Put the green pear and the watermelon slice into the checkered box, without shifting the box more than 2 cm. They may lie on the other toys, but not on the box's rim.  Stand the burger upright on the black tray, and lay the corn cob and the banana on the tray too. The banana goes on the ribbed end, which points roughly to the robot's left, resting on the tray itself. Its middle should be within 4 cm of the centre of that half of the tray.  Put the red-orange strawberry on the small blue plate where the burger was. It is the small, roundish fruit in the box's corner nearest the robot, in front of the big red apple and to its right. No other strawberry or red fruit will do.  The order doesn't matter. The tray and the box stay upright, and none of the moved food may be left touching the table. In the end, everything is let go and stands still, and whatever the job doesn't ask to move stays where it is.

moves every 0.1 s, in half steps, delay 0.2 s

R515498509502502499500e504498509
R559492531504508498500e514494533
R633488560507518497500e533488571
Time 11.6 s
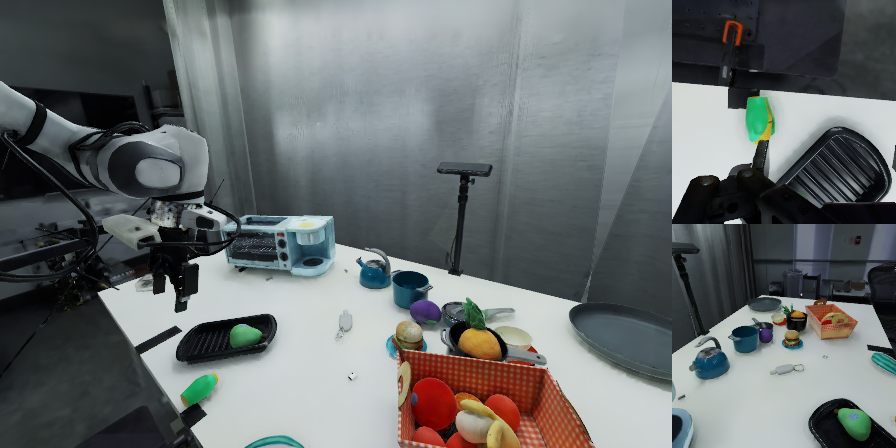C517 R407576372475596488420486558088e388466276

R728486582510528493500e564486612
R698492569507520497500e562488604
R759502560507526495500e597492624
R831516535506532489500e633504632
R769514523504524489500e613508604
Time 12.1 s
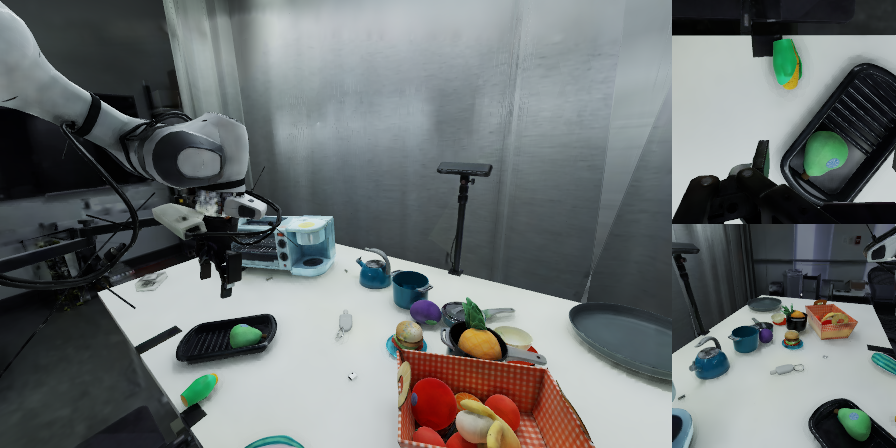C517 R433573380477597497428485567088e393465285

R831528479503530488500e644522601
R730526483500518491500e609520570
R797536430498526486500e637536565
R714526446497518488500e602530545
R778538386495524483500e633546534
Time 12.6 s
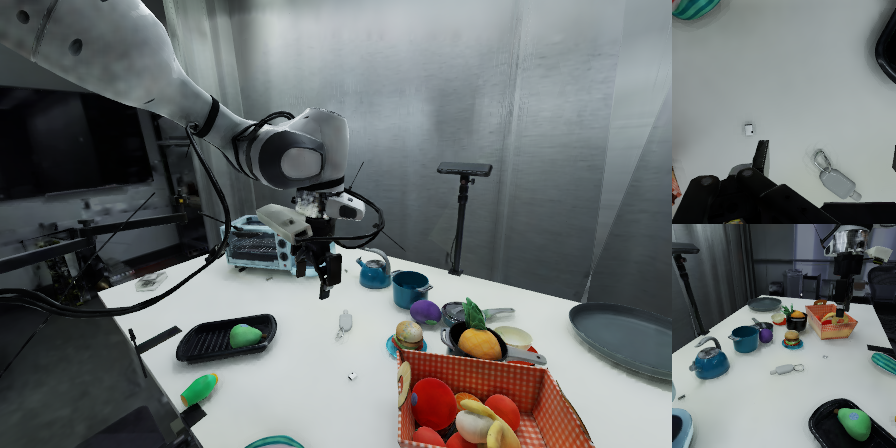C517 R485576377484599505442486580088e413466300

R701530415497516488500e601536522
R739542362494522485500e623552508
R744552324491524484500e631560495
R690540361492516486500e604550494
R668542360493514488500e597552488
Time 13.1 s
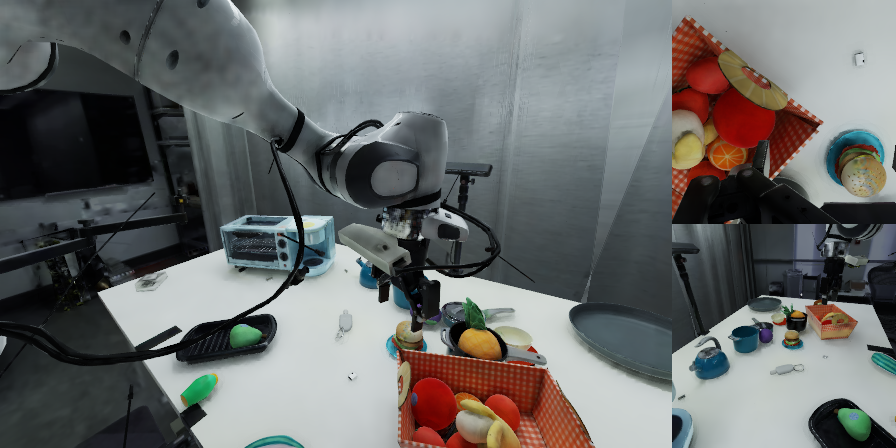C517 R527583355493600504455493589088e431472304

R621530402494508492500e572542490
R583516444495504493500e547530497
R551504476498500494500
R532498497498496494500
R520494502498496496500
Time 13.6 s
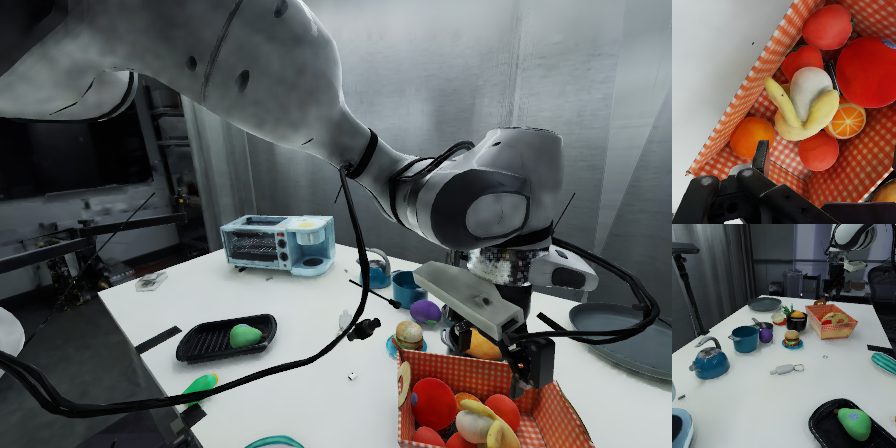C517 R551590332498600501464498593088e445479302

R518494501498496496500
R516494502498496496500
R513498501
R509500500
R506502499
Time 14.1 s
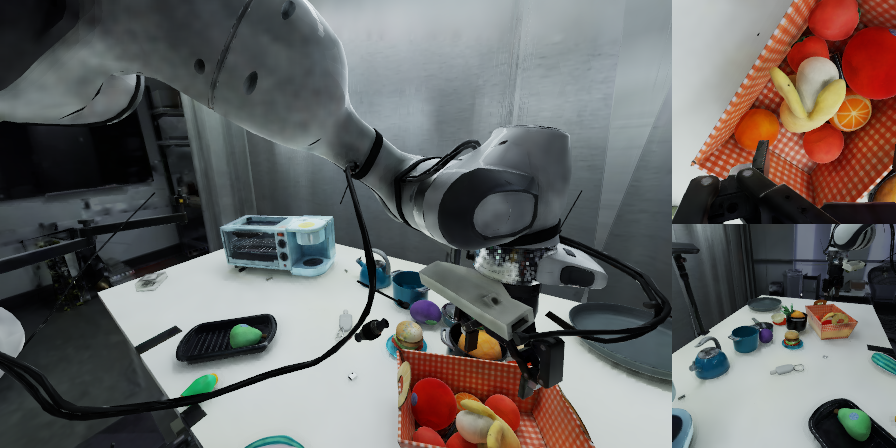C517 R553589332499600501464499593088e446480302

hold
hold
hold
hold
hold
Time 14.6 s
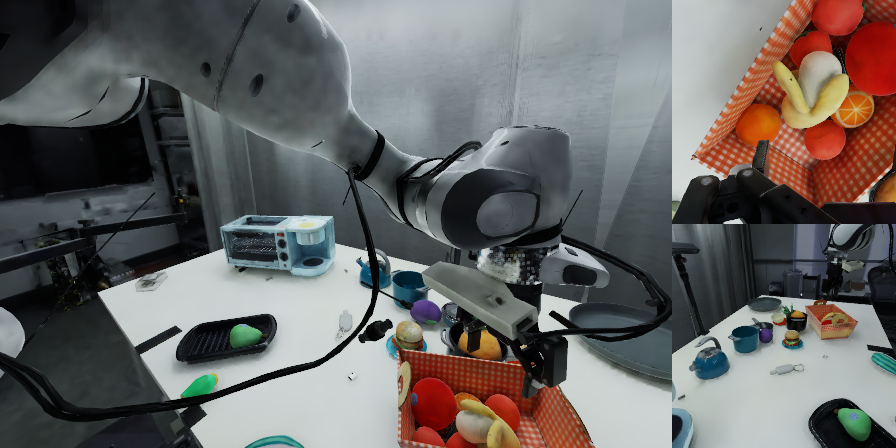C517 R554590332500600500463500593088e447480302

R492518497500498500484
R486538493500496500484
R481560491500494500487
R478578490498494501500
R481584491
R486584493
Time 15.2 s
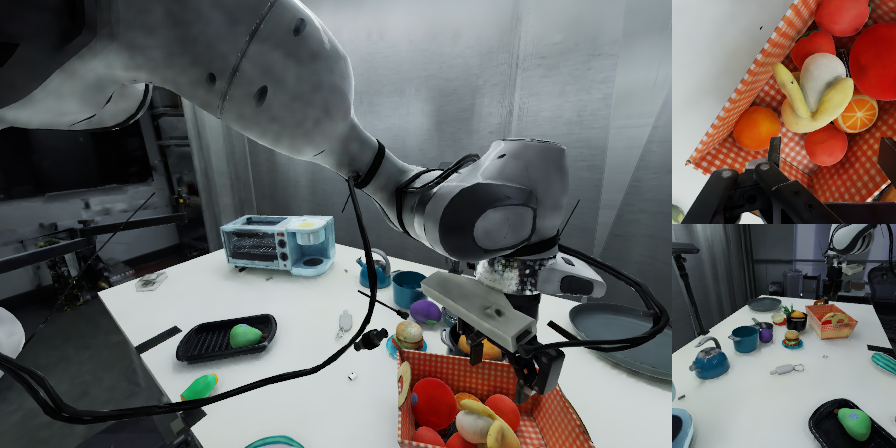C517 R554594331500600500461500592072e448481302

R489558496
R490552498
R492544497
R490542498
R490540498
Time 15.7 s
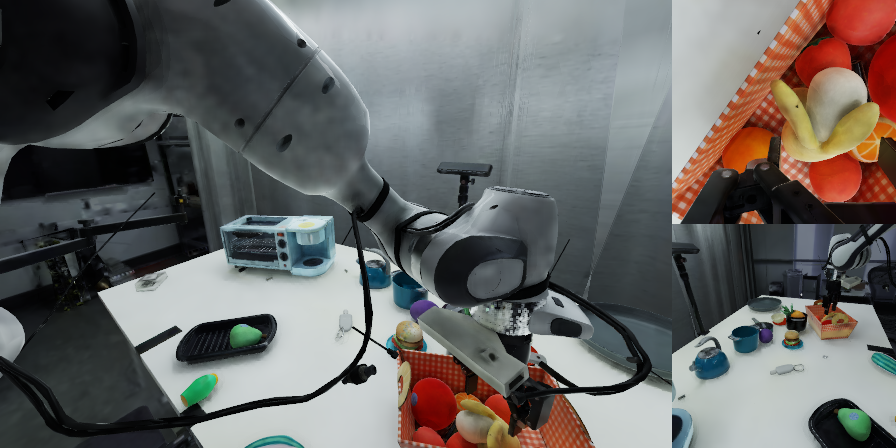C517 R553608331500600499460500591072e452485304

R490536498
R490530498
R490520498
R490516498
R490516498
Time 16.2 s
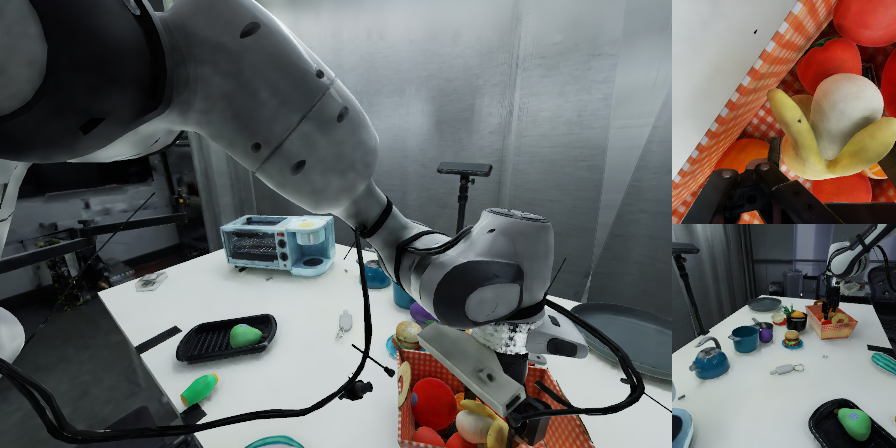C517 R553614331500600499460500591072e455487304

R490518498
R490520498
R490516498
R490510498
R490506498
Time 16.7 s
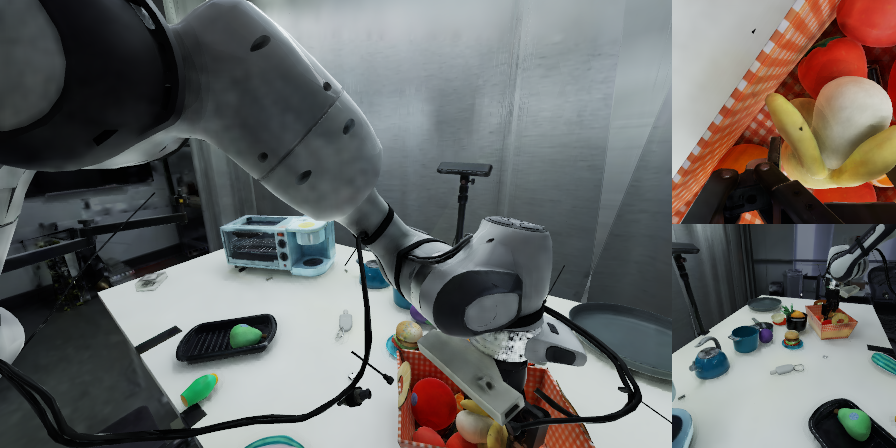C517 R553617331500600499460500591072e456488305

R490502498
R490500498
R491500500
R493498499
R495496498
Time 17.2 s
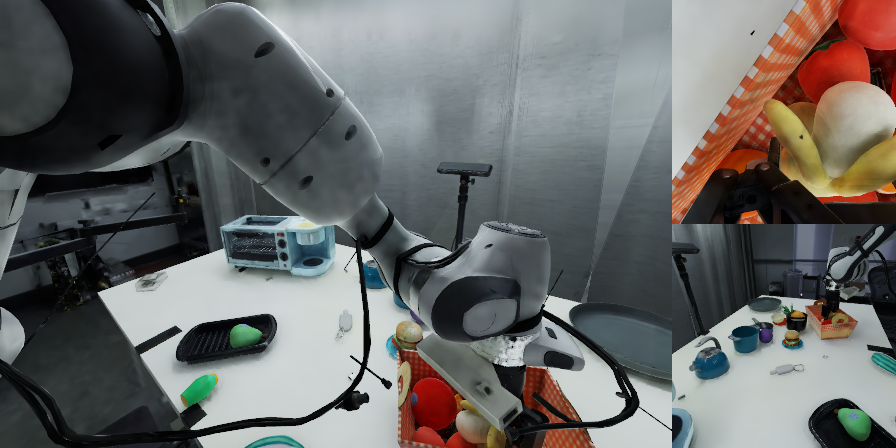C517 R552619331500600499460500591072e456489305

R496494500
R496494500
R497494499
R497494499
R497496499
hold
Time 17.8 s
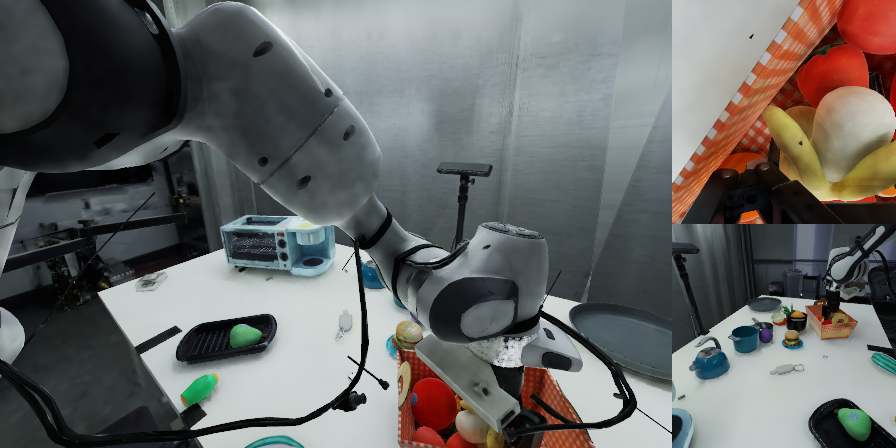C517 R552619330500600499459500591072e456488305

hold
hold
hold
hold
R503500501502500499460
R503500501502500499460
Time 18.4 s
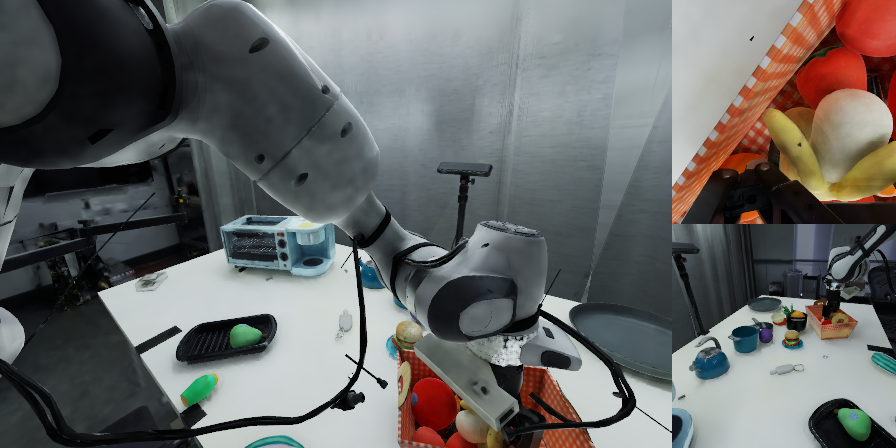C517 R551618330500600499459500591072e455488305

R503500501502500499460
R500500500500500500460
R501502502500500500460
R500500500500500500460
R500476500500500500460
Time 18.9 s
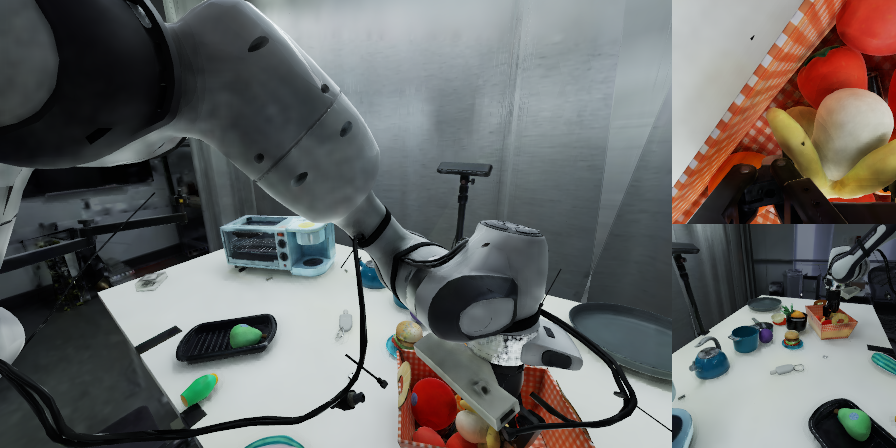C517 R551618330500600500460500591055e455488304

R500452500
R500424500
R496404500
R491384500
R490374498500498504490
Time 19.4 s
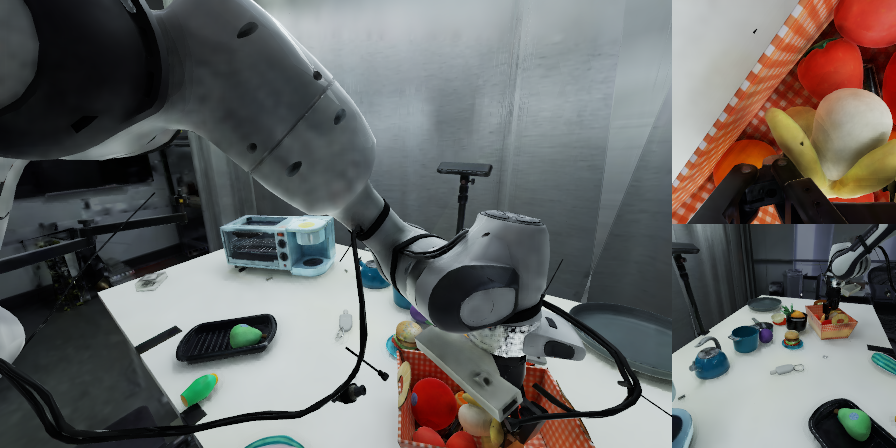C517 R553613331502600500460501591054e453486304

R483372501500494504490
R477374503498488505490
R456390515499482507490
R437406525499478507490
R419436535498478505490
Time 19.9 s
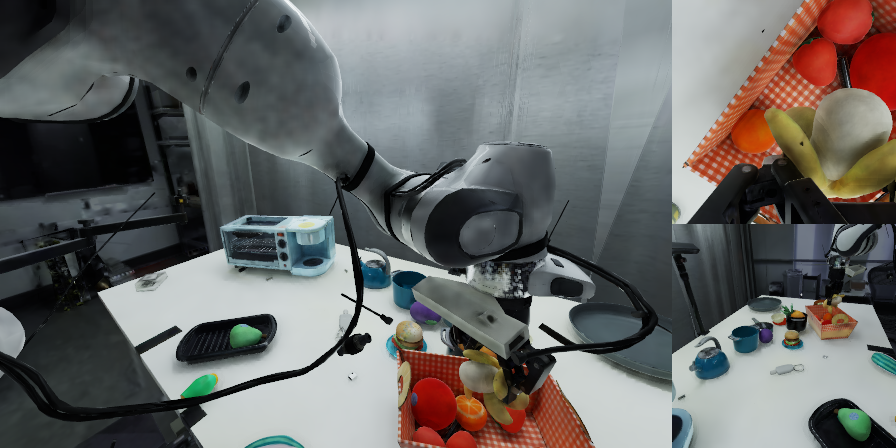C517 R551591331502600501457501590054e444478301

R405460537498478505490
R412478529498482505490
R411492526495480504490
R410498528497480503490
R422500525496482502490
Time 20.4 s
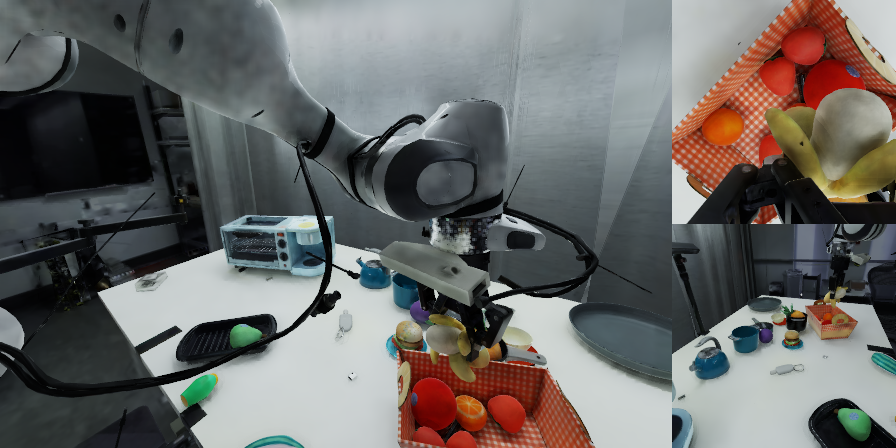C517 R539581339501600501446499584054e433472300

R421502528498482501490
R420502532499482498490
R431502528499484498490
R428502531499482498490
R423502533501480497490
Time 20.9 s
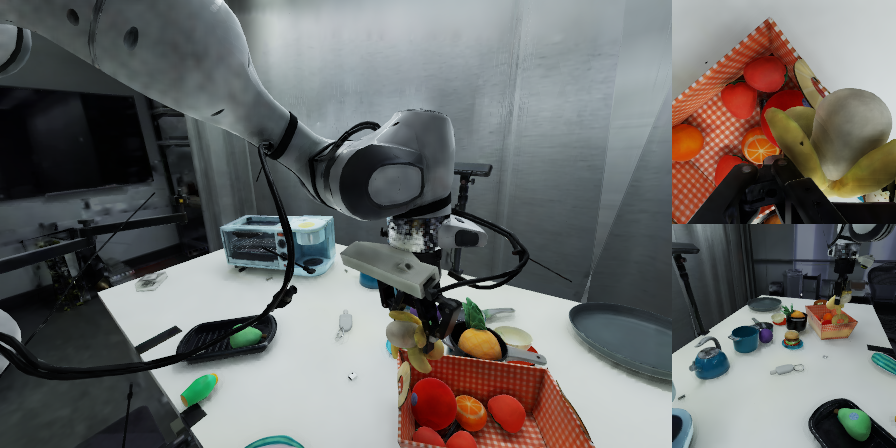C517 R524583345499600500437499577054e425469300

R432502529501482497490
R427502534501482497490
R424502535501482497490
R434500533501484497490
R428500536502484499490
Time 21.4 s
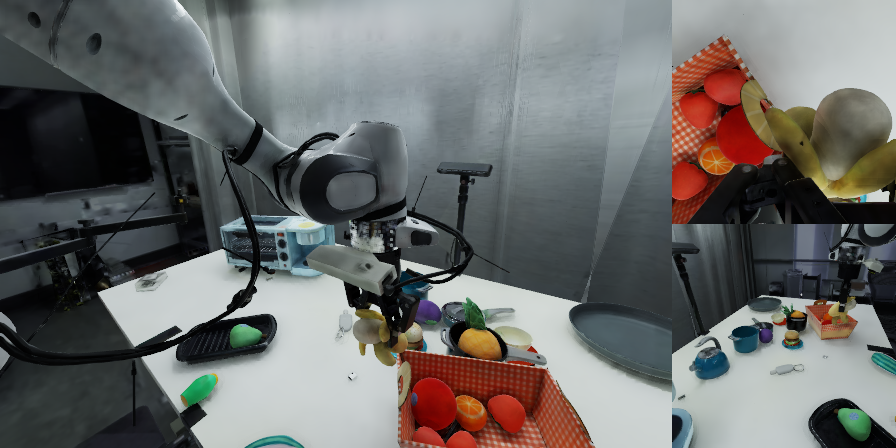C517 R511585351499600499428500570054e418467299

R425500537504482498490
R433500536504484498490
R427500538504484498490
R422500542504484500490
R432498538504486500490
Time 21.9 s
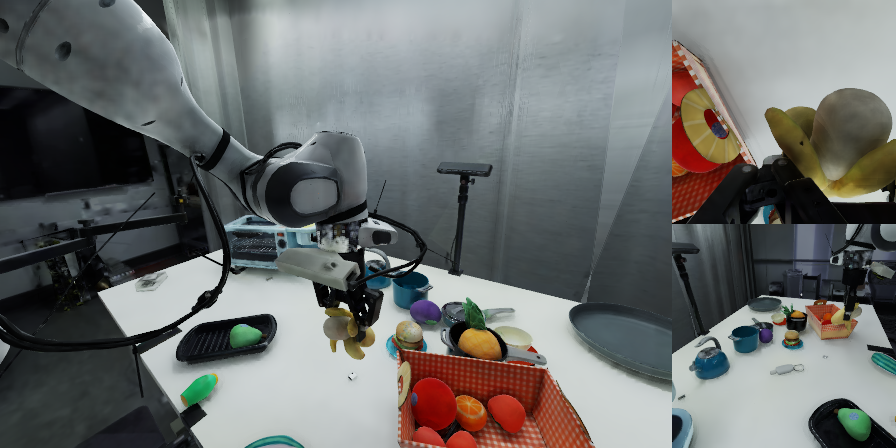C517 R498587357500600498421501561054e411465298

R427500543504484500490
R423500544506484499490
R431500541507486501490
R425500543505484502490
R423500544505482502490
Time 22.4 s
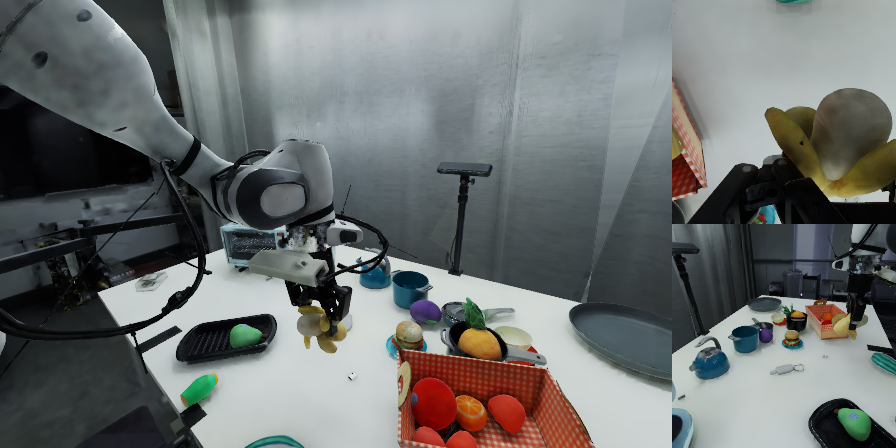C517 R484589364500600497415502553054e405465298

R431498543505486502490
R426498545505484502490
R422500547505484502490
R431498543507486501490
R426500545507484501490
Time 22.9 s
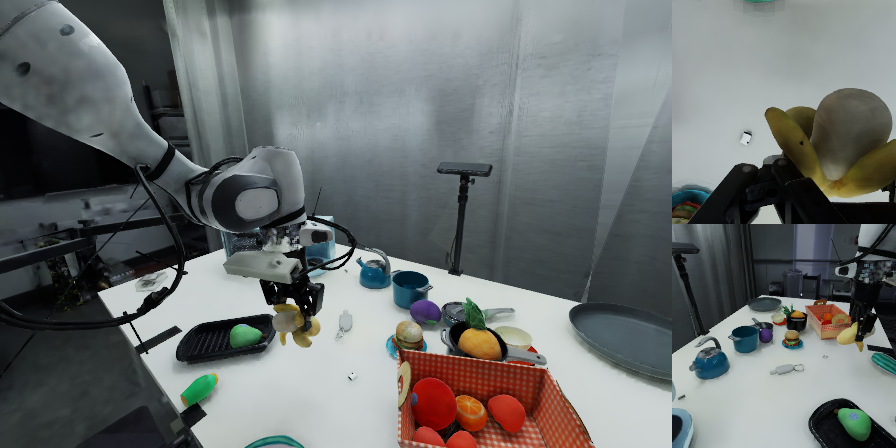C517 R471590370500600497410501543054e401464297

R422500547505484502490
R431498543505486502490
R427498547505484502490
R423500549505484502490
R430500544505488502490
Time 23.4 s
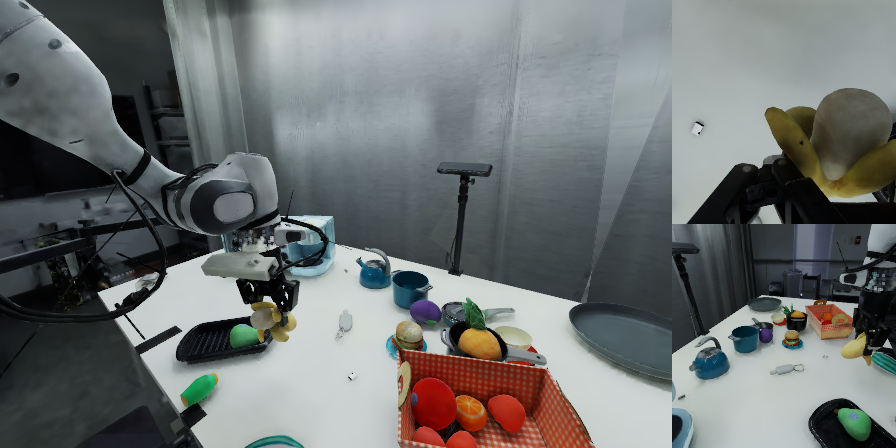C517 R458592377500600498405501533054e397464296

R424500546505486502490
R420500548505486502490
R429498546505488502490
R423500549503488503490
R418502551503488503490
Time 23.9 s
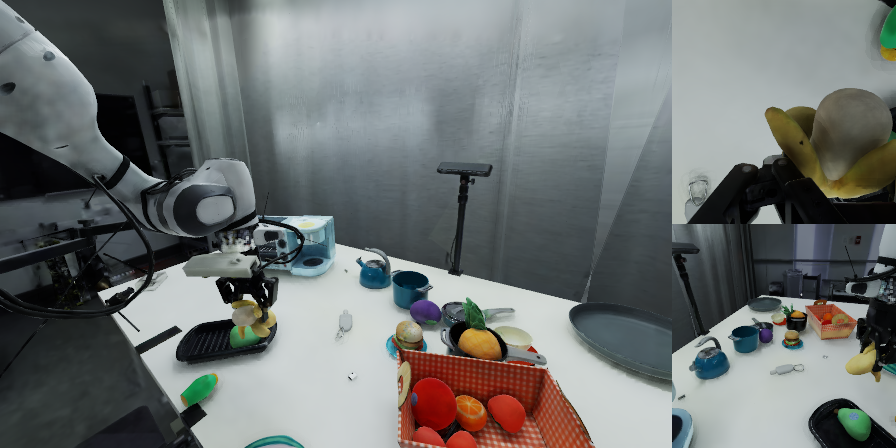C517 R445594383501600498402501521054e396465297

R425502548503492503490
R420506552504492505490
R415508556504490505490
R425508552502492506490
R418510557502490506490
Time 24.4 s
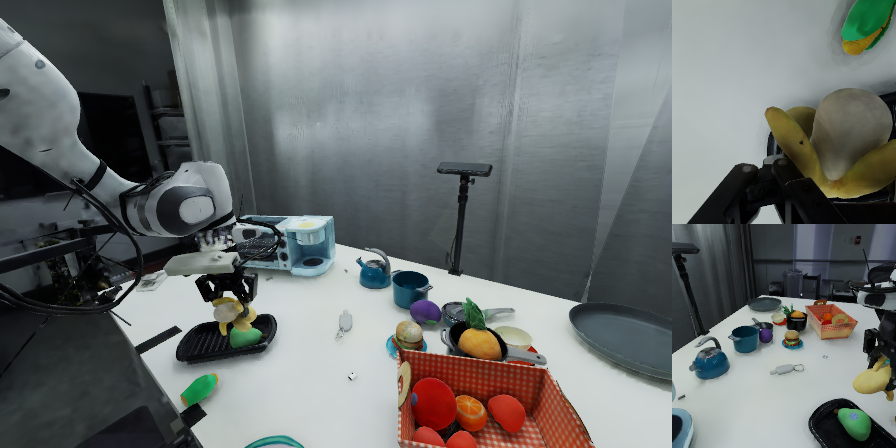C517 R432595389502600499401503510054e394465297

R416512563502490506490
R424510561502490506490
R420514563501490506490
R419518566501488506490
R430518561500490504490
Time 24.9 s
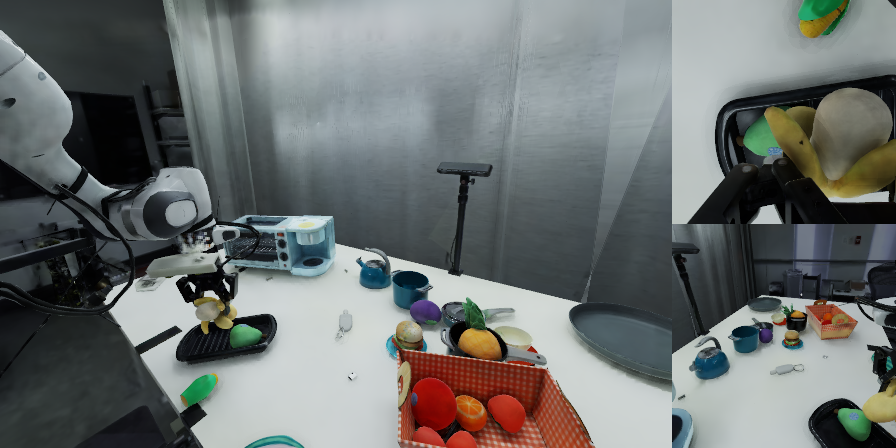C517 R418597395502600500400502500054e394465300

R429530562500488504490
R427540562500488504490
R435540557500490504490
R445556550501490506490
R456570545501490506490
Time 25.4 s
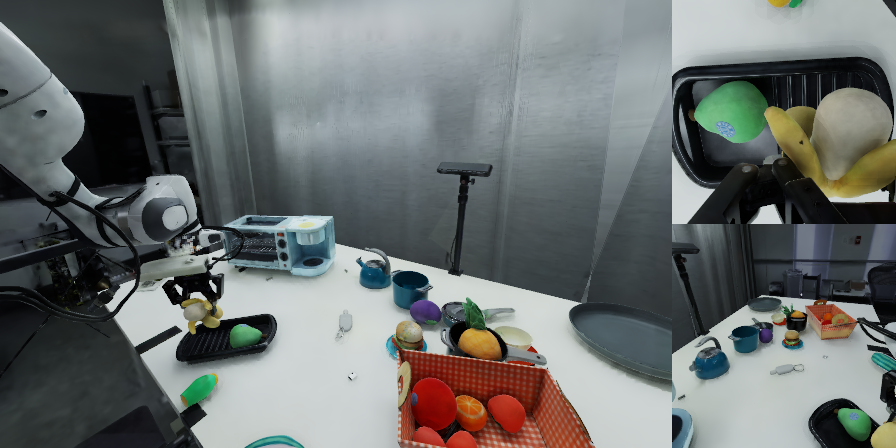C517 R406601401503600500401503489054e398466306

R470570537501494506490
R479566531499500507490
R487558530498504505490
R491550530500504504490
R493534529
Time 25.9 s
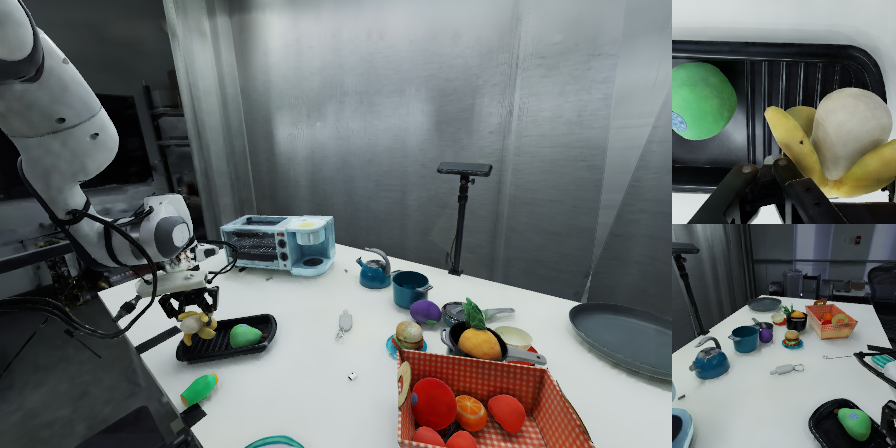C517 R401612403501600500402501481054e406469316

R492520527501506502490
R496510526501506502515
R496504526500506500515
R497502523500506500515
R497502523500506500508
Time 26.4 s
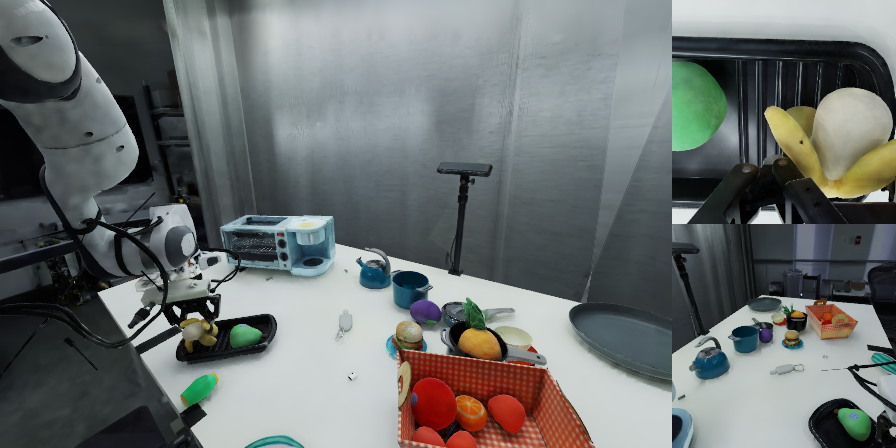C517 R400617404500600500402500481057e410471321

R497484519
R498466512
R501444502
R499426494
R501412487
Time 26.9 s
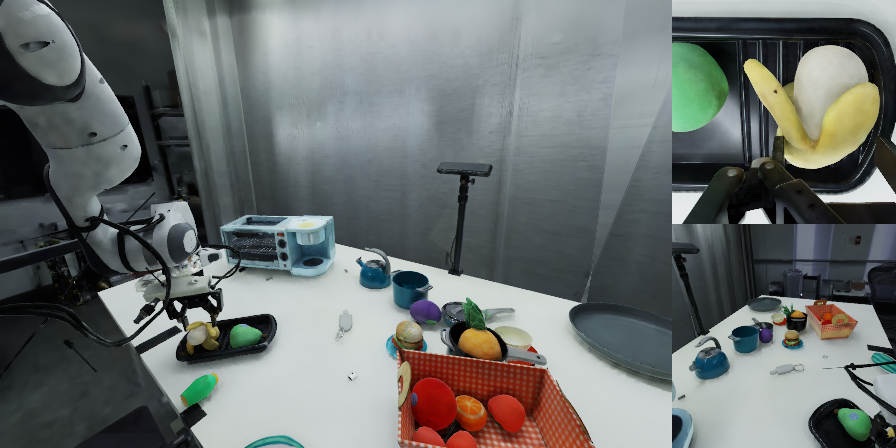C517 R400615408500600502401500484068e409471321

R504404483
R506408480497496499513
R508414477497496499512
R507440475496496500510
R505462476496496500500
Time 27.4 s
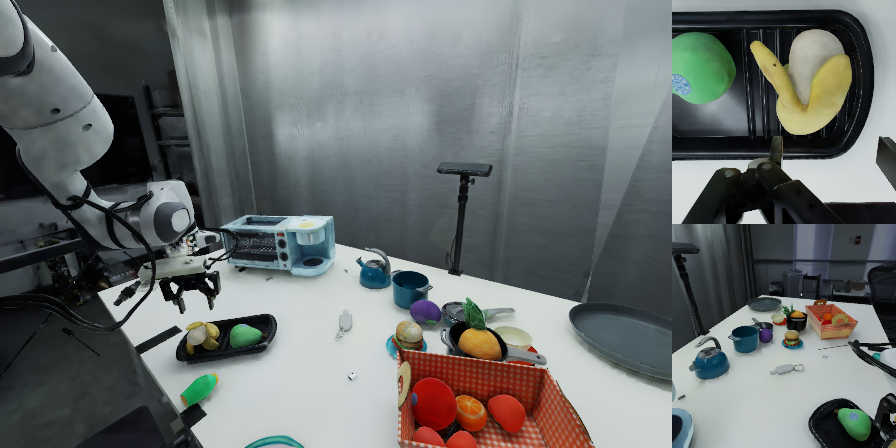C517 R399603410500600502401500485075e403468314

R501480478496496500500
R500490480494496502500
R500492480494496502500
R502492480494496502500
R502492484
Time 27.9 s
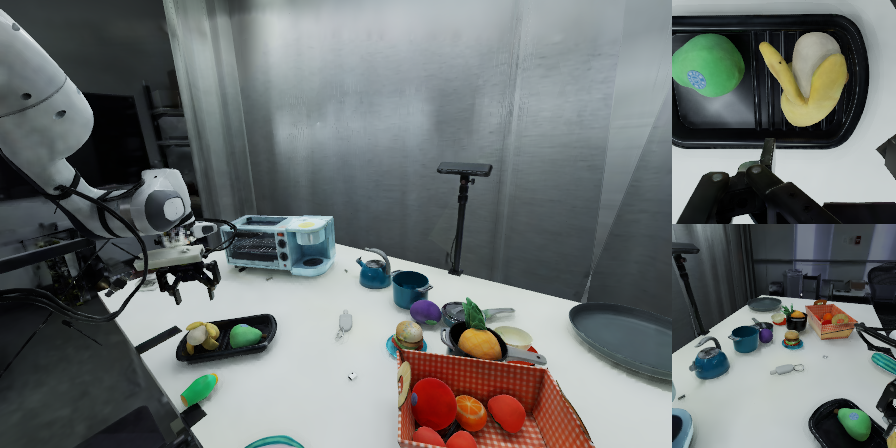C517 R399598409501600502401501485080e400467309

R502492488
R501494493
R500498496
R500502496
R501504497
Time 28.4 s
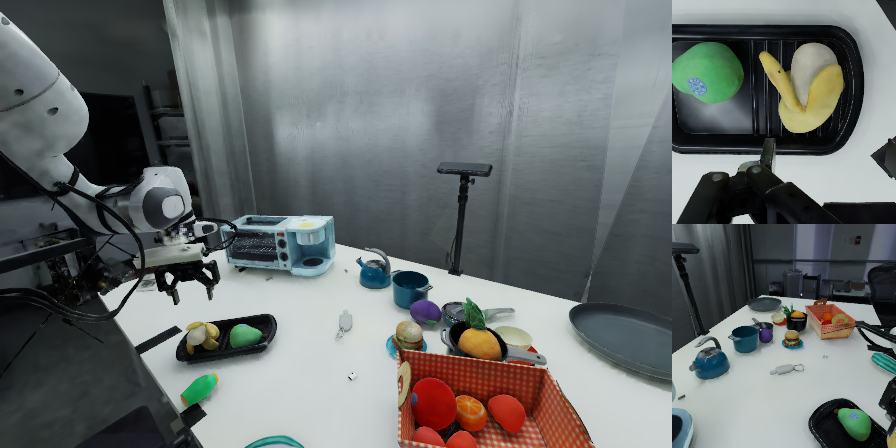C517 R400596407500600500401500483080e399466308

hold
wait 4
R502500504503502501500e500500500
R502500504501508502500e503500503
R507500506498518501500e507502506
R511500506498530501500e510502509
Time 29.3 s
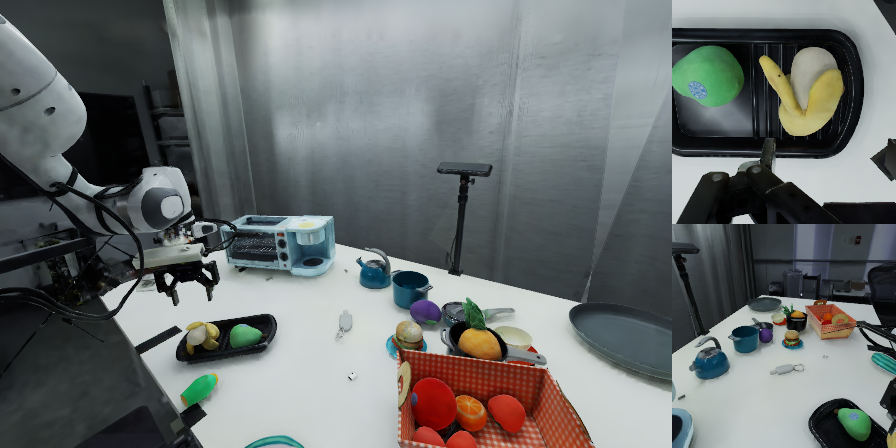C517 R400597407500600499401500484080e399466308

R515500509496542500500e515504515
R516500511492550501500e520506520
R518502512489558500500e525508526
R521506513487566499500e529510536
R524510516484572498500e532512543
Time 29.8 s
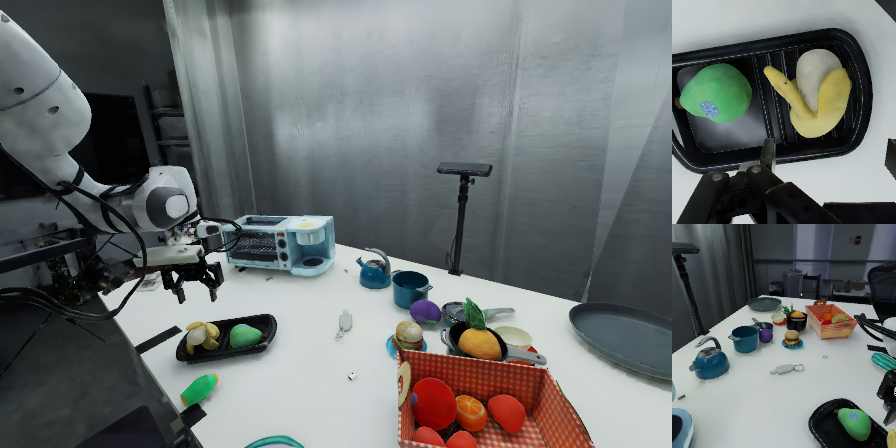C517 R403596407499600499400500503080e399466308

R531516515483576496500e534514548
R537520515482578493500e532516554
R542524512480578489500e531518556
R546526511479578487500e525520559
R548526510479578483500e523522558
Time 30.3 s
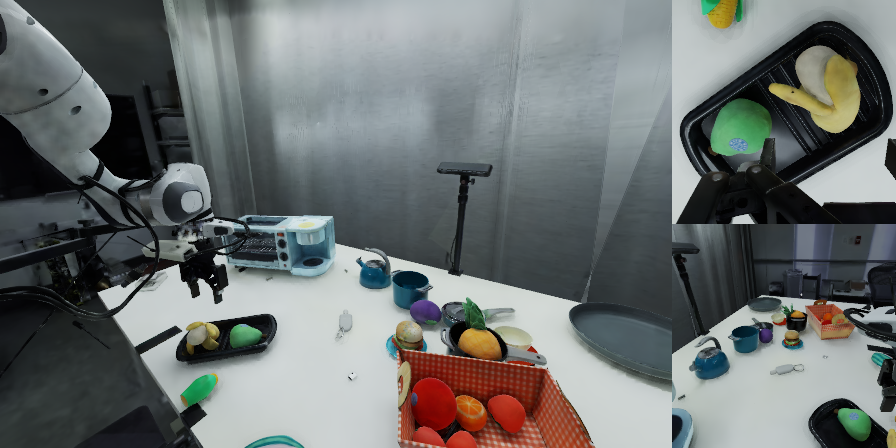C517 R409596407497600493412501547080e403467311

R552526508479576481500e518522557
R551524506480574478500e514522557
R553524506480568478500e510522554
R550522504482562478500e508522553
R547522503482554478500e506520550
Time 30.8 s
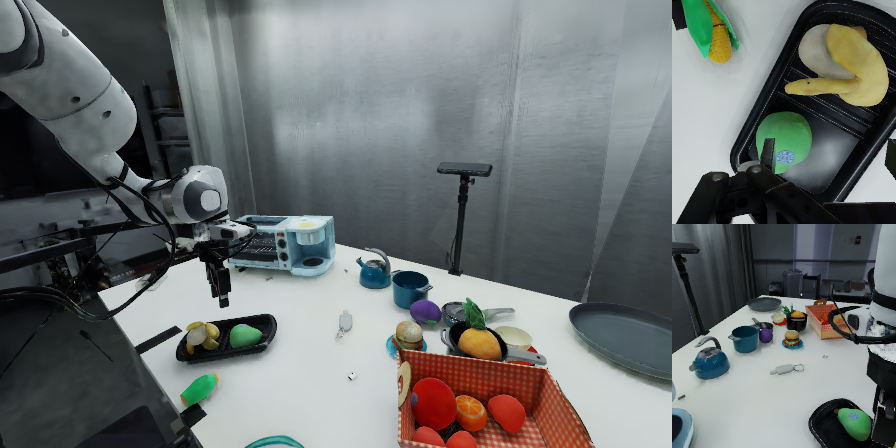C517 R417598407498599484443512581080e406469316

R541520504483546477500e505520546
R535518505487536480500e502518540
R526516504488526483500e500516535
R519514505490516487500e500514530
R515512504491510489500
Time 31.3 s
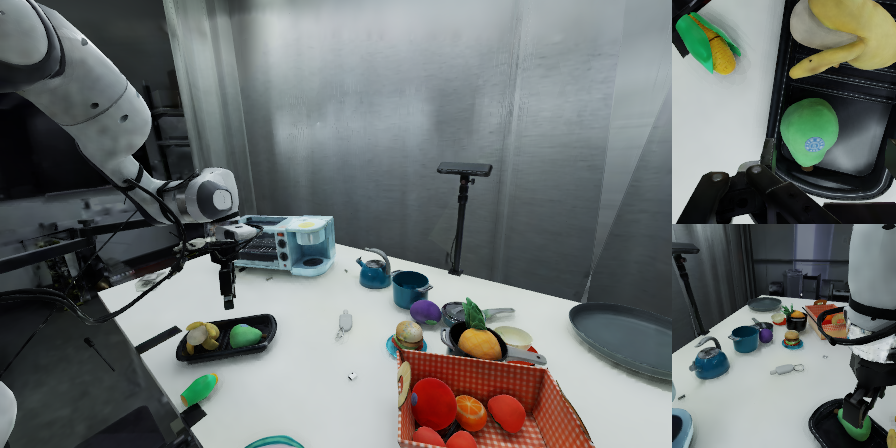C517 R423600406500598479471520593080e407471320

R512510503491506489500
R512510503492504491500
R512510503492504491500
R511512504494502492500
R508510503496502495500
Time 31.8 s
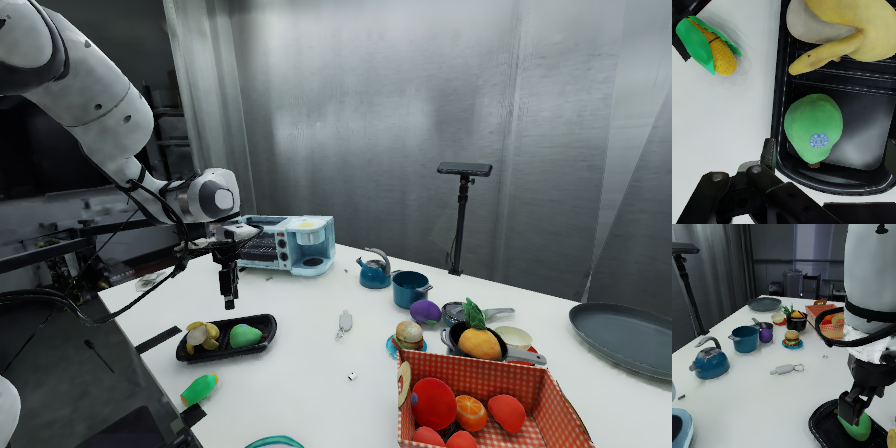C517 R425600406502597477476523594080e406471322

R503506503
hold
hold
R499496498
R498496496
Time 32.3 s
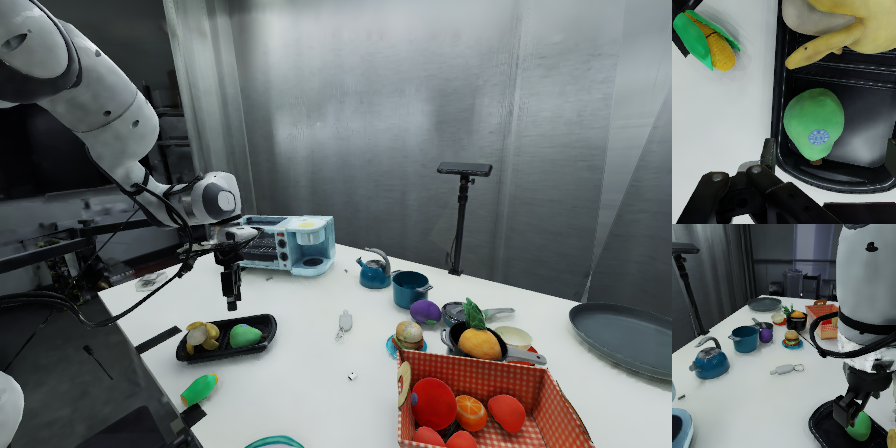C517 R426602407504597474478526594080e407473325

R498496496
R498496496
R498496496
R498496496
R498496496
R498496496
R505520491
R510546487
R514570481
R515584485
R514582492
R511576495
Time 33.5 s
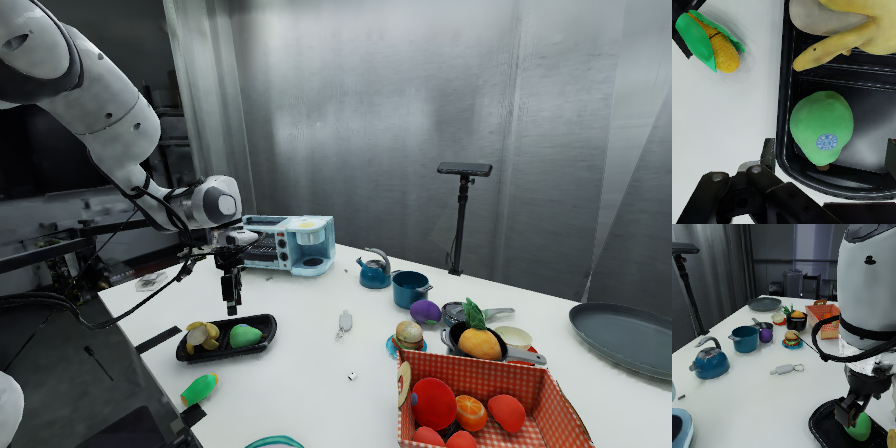C517 R426605405504596473478527594080e407473325

R509566500
R510556502
R510548502
R511540504
R509536505
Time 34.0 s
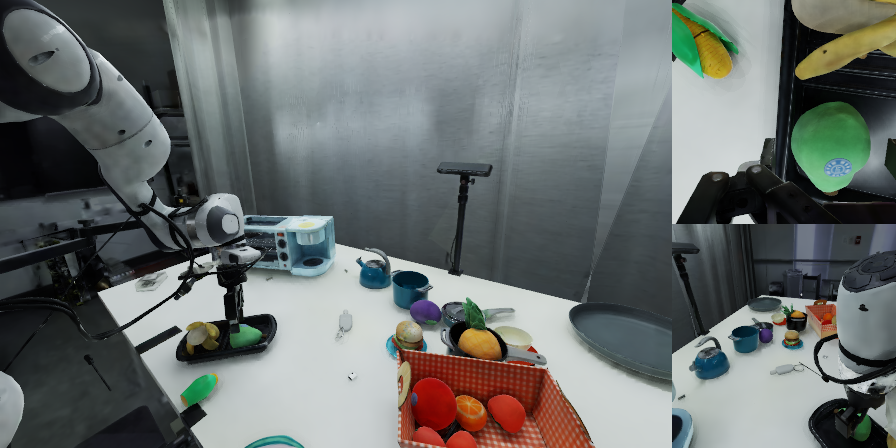C517 R427615402504596472478528593080e408475329

R509536505
R509536505
R510538502
R510536502
R509532505
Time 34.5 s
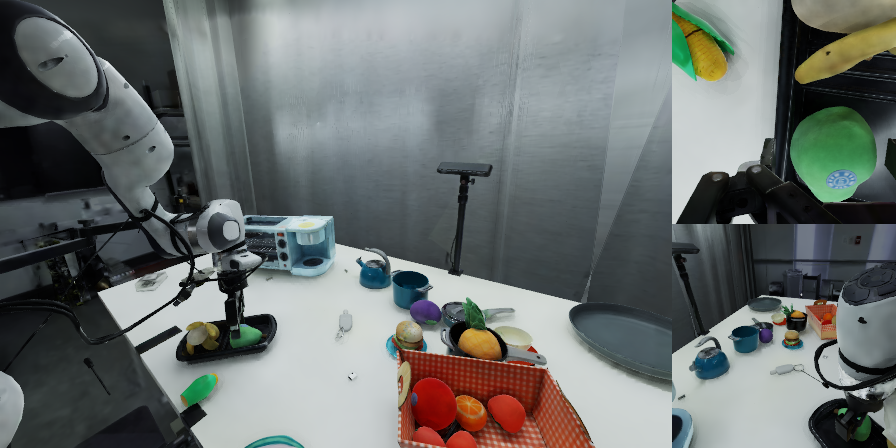C517 R427619401504596472477528593080e408476331

R509526507
R508522508
R508520509
R508520509
R507518506
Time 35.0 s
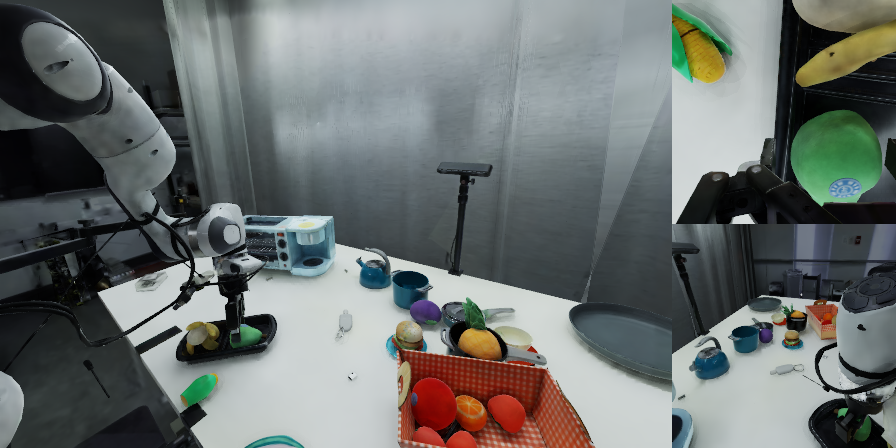C517 R427621401504596473477528593080e408477332

R503512503
R501506502
hold
R496498502
R496496502
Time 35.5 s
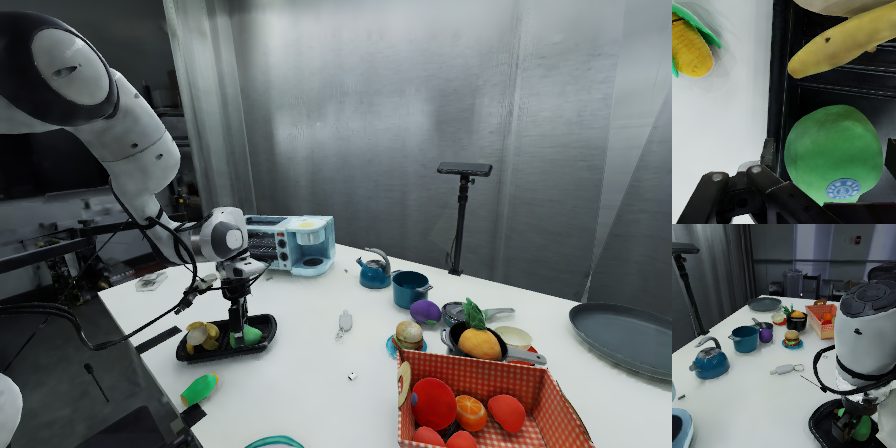C517 R429623401504597474478526594080e409478333

hold
hold
hold
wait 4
R500496500500500500460
R500496500500500500460
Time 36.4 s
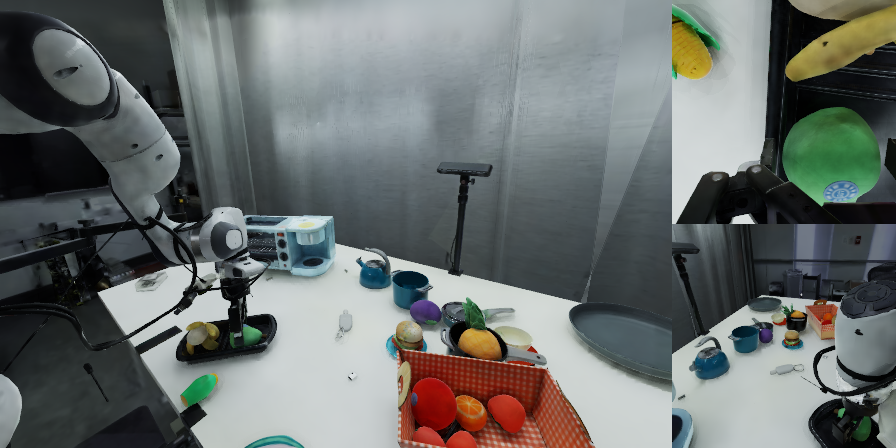C517 R428623402504597474477526594080e409478333

R500496500500500500460
R500496500500500500460
R499498498499500498460
R498500496497500499460
R498476496497500499460
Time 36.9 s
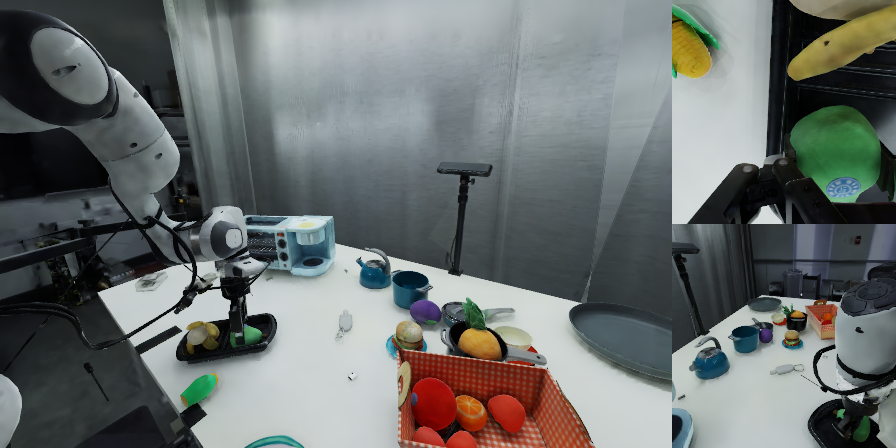C517 R428623402504597475477525594053e409478333

R498452496498502501460
R502426495499508498490
R505406491499516498490
R524402479501526497490
R542404466501536497490
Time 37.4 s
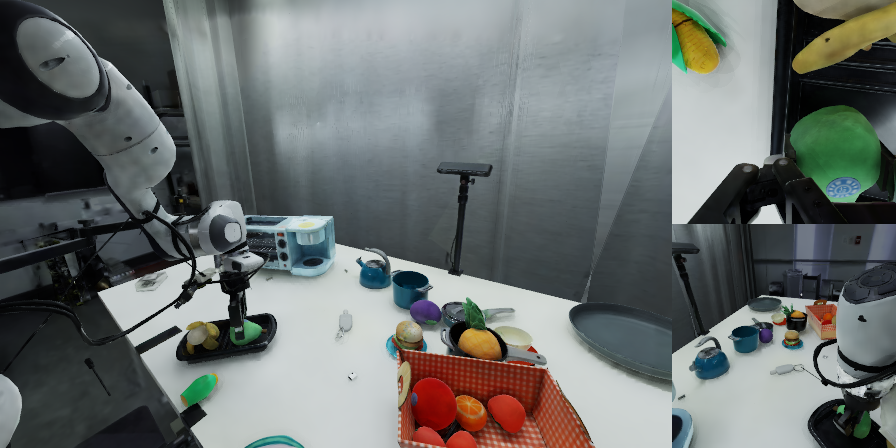C517 R429618402504597475478525594053e409476330

R559422455502540499490
R566440445502542499490
R547464451503534501490
R544476450503534501490
R546480450503536501490
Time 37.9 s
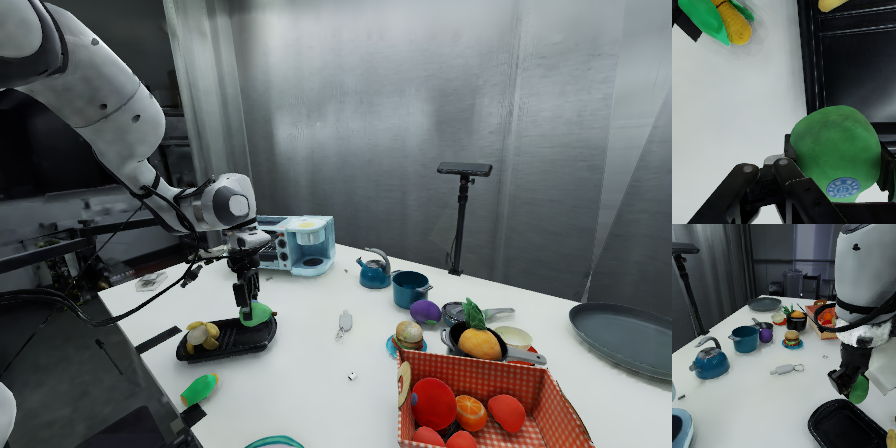C517 R440602398504597476497524597053e409470319

R536484456502532504490
R545484454503532503490
R549484453503536503490
R539486459503532503490
R544484457503534503490
